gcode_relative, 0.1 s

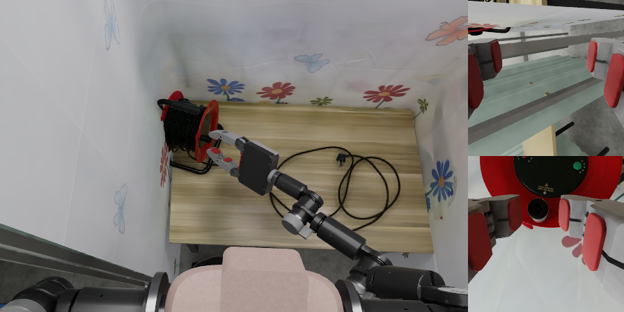R 547 122 261, 55 74 -39, -68 13 -72, 50. L 8 372 154, 83 -6 -56, -55 11 -83, 106. Camera 33 43 1531, 35 0 -94, 4 -100 1

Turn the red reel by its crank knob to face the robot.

T1 G91 G1 X2.6 Y5.0 Z-1.1 A0.0 B-0.2 C0.1 S60.1
T2 G91 G1 X6.1 Y-17.8 Z1.3 A2.3 B-0.7 C-1.9 S106.0
